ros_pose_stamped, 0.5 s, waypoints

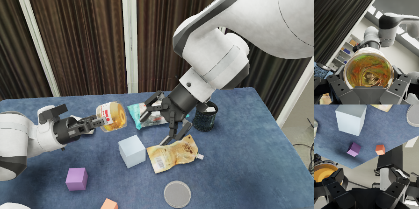R 376 -19 210, -31 66 -68, -77 -59 -22, 85. L 421 107 222, 8 -94 34, -83 12 54, 81. Camera -57 -3 722, 73 -5 -68, -4 -100 3
right_pose: {position: {x: 0.3765, y: -0.0188, z: 0.2101}, orientation: {x: -0.840, y: 0.366, z: 0.301, w: 0.264}}
right_gripper: {position: 0.0848}
left_pose: {position: {x: 0.4210, y: 0.1074, z: 0.2222}, orientation: {x: 0.522, y: -0.242, z: 0.408, w: 0.709}}
left_gripper: {position: 0.0806}

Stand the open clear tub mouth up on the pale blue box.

right_pose: {position: {x: 0.4261, y: 0.0451, z: 0.2958}, orientation: {x: -0.605, y: 0.550, z: 0.425, w: 0.388}}
right_gripper: {position: 0.0850}
left_pose: {position: {x: 0.4211, y: 0.1075, z: 0.2222}, orientation: {x: 0.522, y: -0.243, z: 0.408, w: 0.709}}
left_gripper: {position: 0.0405}
